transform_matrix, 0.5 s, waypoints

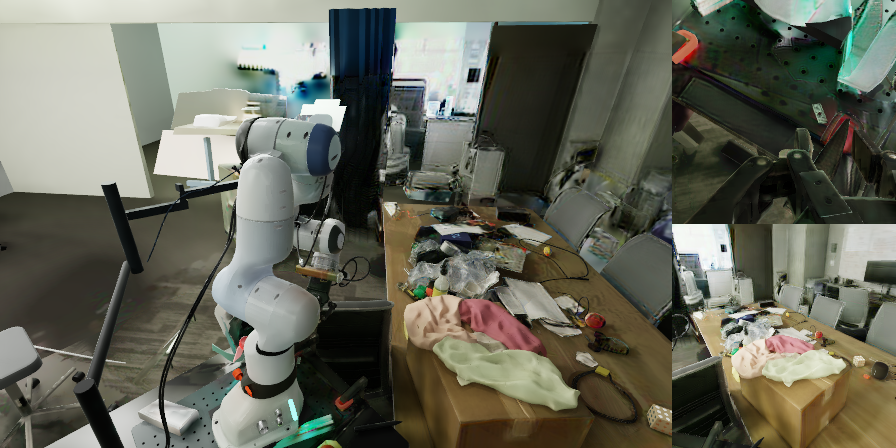R 191 131 355, -60 -35 -72, -54 84 4, 37. Camera -234 -537 1097, 56 70 -44, 78 -62 0
matrix: -0.592 -0.540 -0.599 0.191 -0.412 0.841 -0.351 0.131 0.693 0.039 -0.720 0.355; gripper: 0.037

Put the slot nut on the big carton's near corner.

matrix: -0.496 -0.670 -0.552 0.145 -0.495 0.741 -0.454 0.094 0.713 0.047 -0.699 0.311; gripper: 0.036
